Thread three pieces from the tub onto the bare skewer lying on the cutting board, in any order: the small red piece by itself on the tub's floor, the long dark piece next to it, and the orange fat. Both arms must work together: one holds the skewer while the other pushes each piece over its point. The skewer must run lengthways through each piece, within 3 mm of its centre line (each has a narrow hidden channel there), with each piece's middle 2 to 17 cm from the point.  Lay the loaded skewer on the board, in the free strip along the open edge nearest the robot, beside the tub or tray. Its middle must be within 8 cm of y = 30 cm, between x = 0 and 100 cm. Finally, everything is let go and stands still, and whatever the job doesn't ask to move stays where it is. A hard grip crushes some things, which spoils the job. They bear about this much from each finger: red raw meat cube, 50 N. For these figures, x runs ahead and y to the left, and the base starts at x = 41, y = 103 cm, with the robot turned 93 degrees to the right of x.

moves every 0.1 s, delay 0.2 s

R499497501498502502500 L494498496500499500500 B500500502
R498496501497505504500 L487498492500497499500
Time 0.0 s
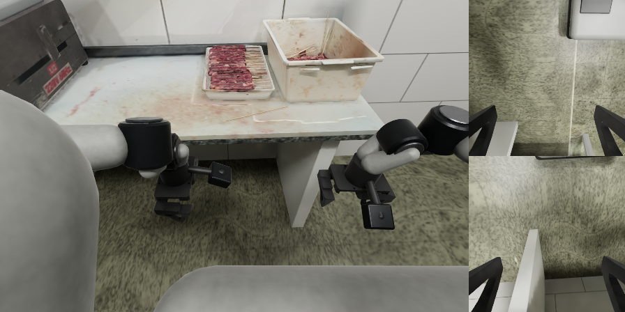C546 R560616323498600500400498503089e620557262 L470615324499600502500502400089e415528269

R496489504493511508495e503477505 L472494480500493498490
R494485505490516512495e503471505 L461491474501491498490
R496479510489518513491 L451489469501489498486e503455442
R495479510489519514494 L449489468501488498492e510456438
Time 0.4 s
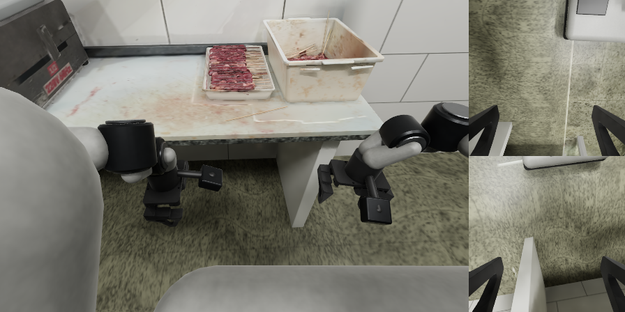C546 R558613323488599493401489513086e620554263 L465613318502600502505502400082e414523261

R493480508488520515492 L447486470502488498487
R493481507487519515495e502480499 L446482475504488499492
R494480508488519514492e501480499 L447486469502487498487
R495479508488519514494 L448489465500487497492
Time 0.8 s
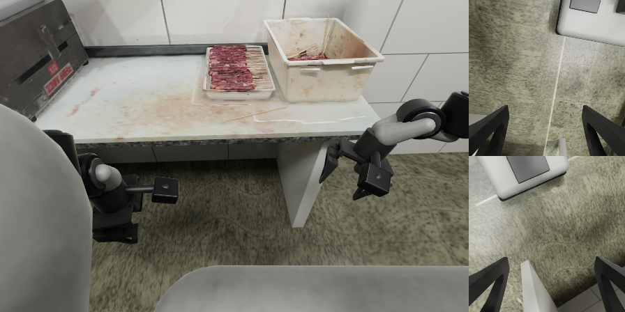C546 R555604326464592483413473542075e621546263 L447609306506600503518502402064e417508239

R494479509488520514491 L448488466501487497487
R495481509488520514494 L450488464501487497492
R494480508488519515492 L451488463500488497487e523498460
R495482507487520515495 L452488463500488497492e520501466
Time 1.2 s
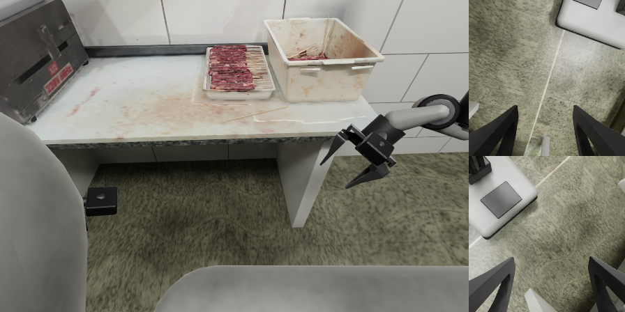C546 R551596329440578481435466568064e622540262 L427604294509599506533502406047e425500220

R495482508487520514492 L456488470501489497489
R494481507487519514494 L461489472501490497494
R493480507487519515491 L468491477501492498492
R492481507487519515495 L474492481501494498500
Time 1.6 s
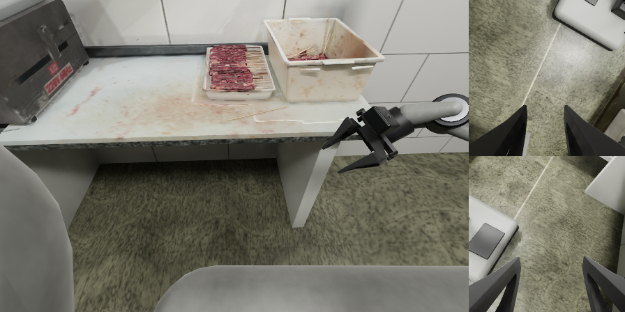C546 R548587333421560489464469588054e622533260 L410601280513599507547500412032e432499209

R493482507488519514492 L483494489501496499500
R493480507488518514495 L488495493501497500500
R494482506488517513492 L495496497
R495484506490516512500 L497497499
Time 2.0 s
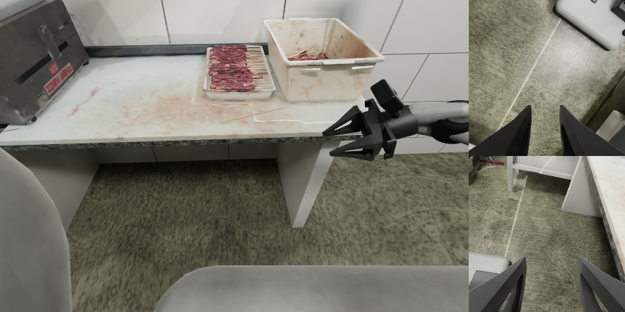C546 R545579336408540504496481598044e621526258 L400599274514599508554499416025e434499206

R495488504492513510495 L498498500
R497489504493510508500 L498498500
R498493502495506505500 L498498500
R499496501497504503500 L499498500
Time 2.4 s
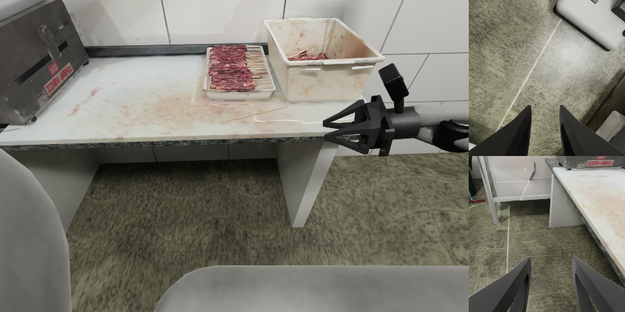C546 R542573338405526518518495598036e620521256 L400599273514599508554499416025e435499206

R499499500498502501500
hold
hold
hold
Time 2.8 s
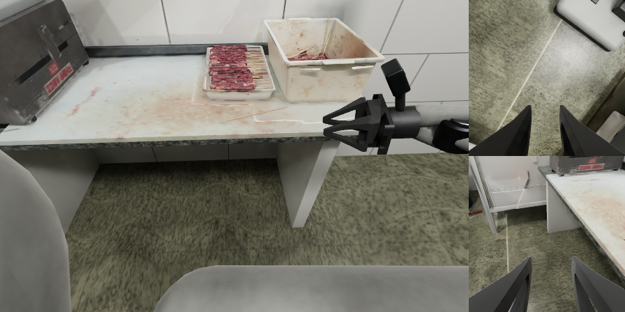C546 R542571339405523522522499597036e620520255 L400598273514599509554500416025e435499206

hold
B504498499
B508495498
B512492497
B515490497
B516490496
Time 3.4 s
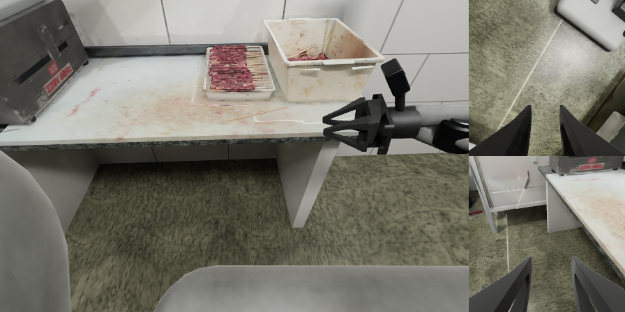C546 R542571339405523522523500597036e620520256 L400598273514599509554500416025e435499206

B517490496
B517490496
B517490496
B516489496
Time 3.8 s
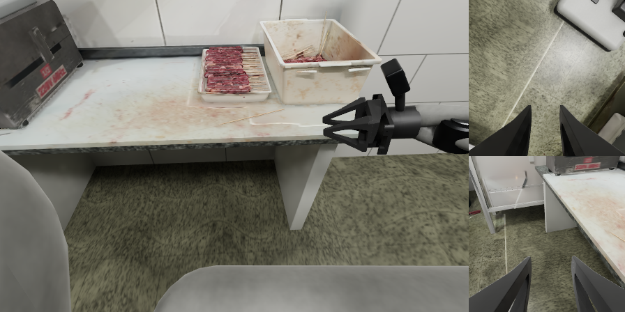C546 R543569339405523523523500597036e620518255 L400596273514599509554500416025e435497206

B516489496
B516489496
B516490496
B516490497
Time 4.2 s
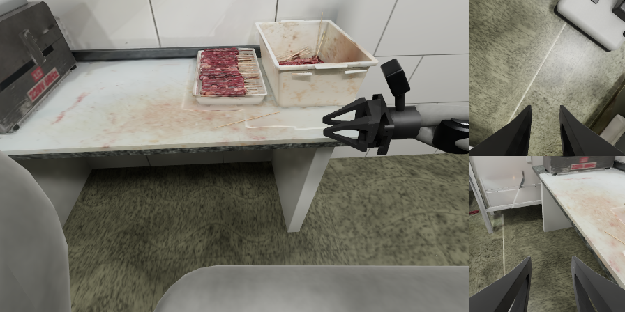C545 R543570340405523522522500597036e621518256 L401597274514599509555500416025e436498207

B516490497
B516490496
B517490496
B517490496
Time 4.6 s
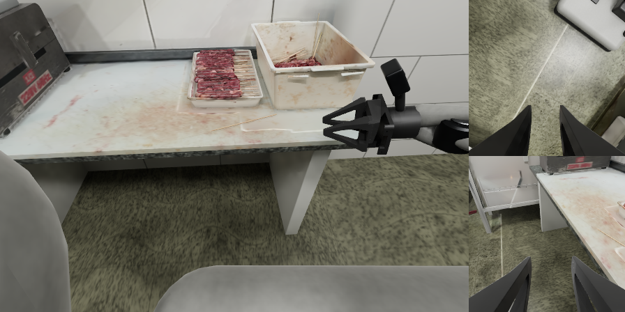C546 R542572339405523522522500597036e620521256 L400599273514599509555500416025e435500206

B517490496
B516489496
B516489496
B516489497
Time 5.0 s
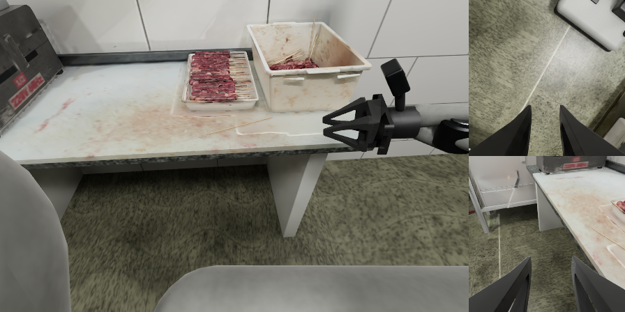C546 R543566336405523522523500597036e621514252 L400593270514599509554500416025e436494203

B516490497
B516490496
B516490496
B516490496
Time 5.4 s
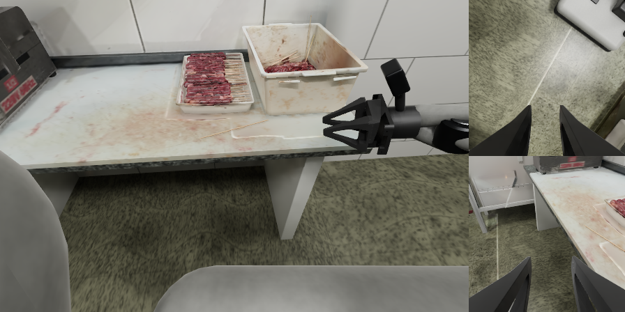C545 R546571340405523522523500597036e623520256 L403598275514599509554500416025e438499207

B517489496
B517489496
B517489496
B516490497
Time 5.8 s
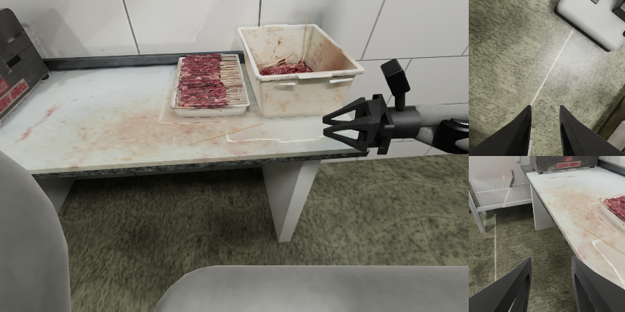C546 R543570337405523522523500597036e620519254 L400597272514599509554500416025e435498205

B516490497
B516490496
B516490496
B517490496
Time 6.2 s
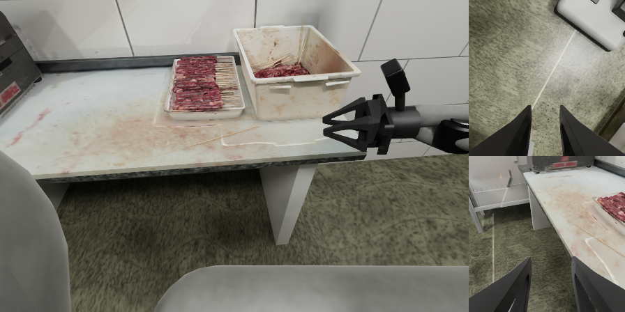C546 R540568341405523523523500597036e617516257 L397595276514599509554500416025e432496208

B517490496
B517489497
B516489497
B516489496
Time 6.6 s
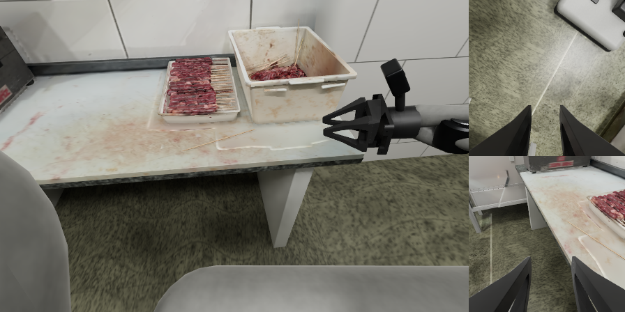C546 R544571339405523523523500597036e622519255 L401598274514599509554500416025e436499206

B516490496
B516490496
B516490496
B516490496
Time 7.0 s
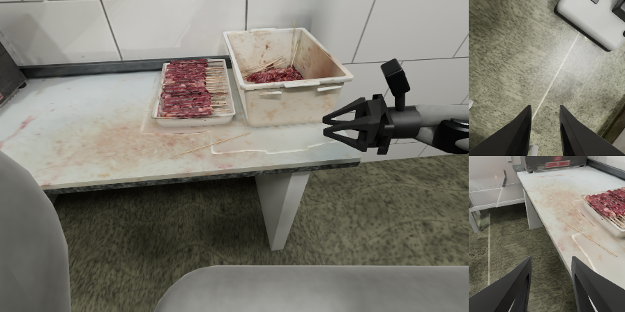C546 R541571339405523522522500598036e620519256 L399598272514599509555500416025e435499205

B517490496
B517490496
B517489497
B516489497
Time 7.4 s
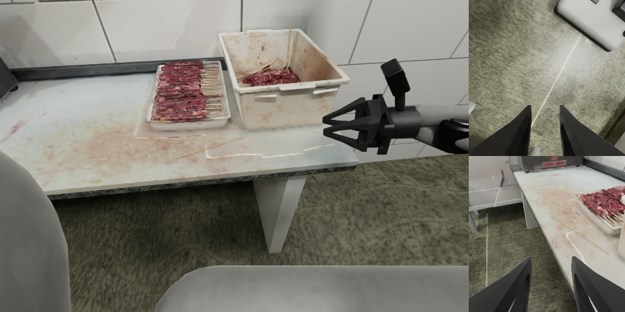C546 R544571338405523522522500597036e622519255 L401598272514599509555500416025e437499205

B516489496
B516490496
B516490496
B517490496
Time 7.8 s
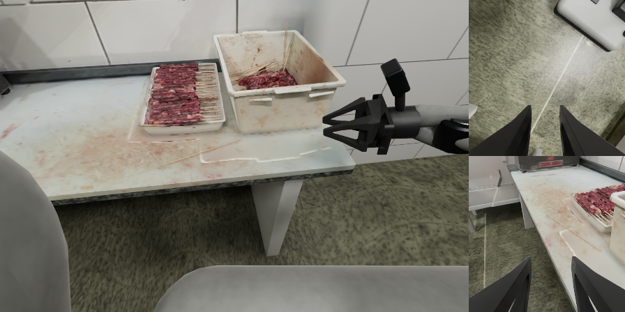C546 R542570337405523523524500597036e619519253 L399597273514599509553500415025e434499205

B517490496
B517490496
B516490497
B516489497
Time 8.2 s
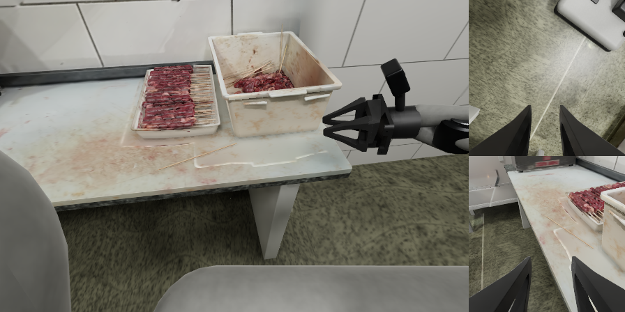C546 R541572339405523522523500597036e619521255 L399599274514599509554500416025e434500207

B516489496
B516489496
B517490496
B517490496
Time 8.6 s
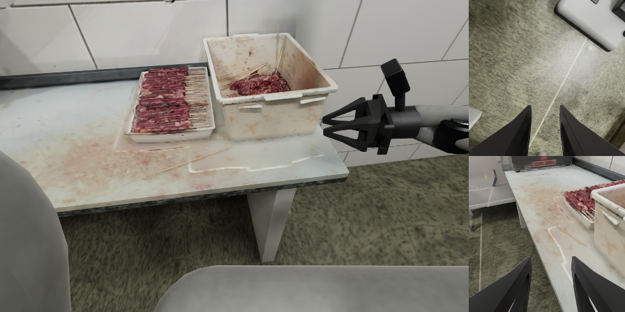C546 R543569339405523522523500597036e621518256 L400596274514599509554500416025e436497207

B517490496
B516490496
B516490497
B516490497
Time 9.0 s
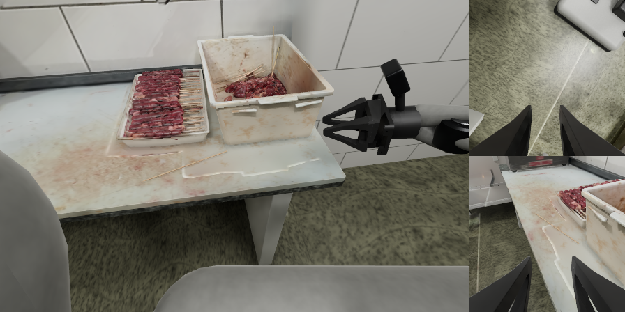C546 R543569339405523523523500597036e620518255 L400596275514599509554500416025e435497207

B516490496
B516489496
B516489496
B517489496
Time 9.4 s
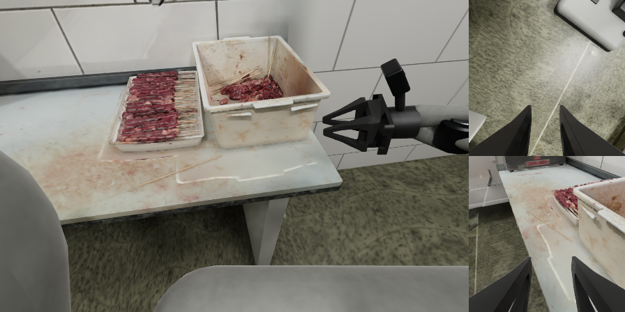C546 R542570339405523522523500597036e619519255 L399597274514599509554500416025e434499206

B517490496
B517490496
B516490496
B516490497
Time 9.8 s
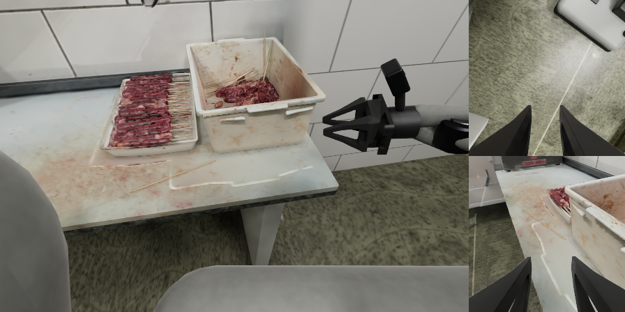C546 R543571338405523523523500597036e620520254 L400598273514599509554500416025e435499206

B516490497
B516490496
B517490496
B517490496
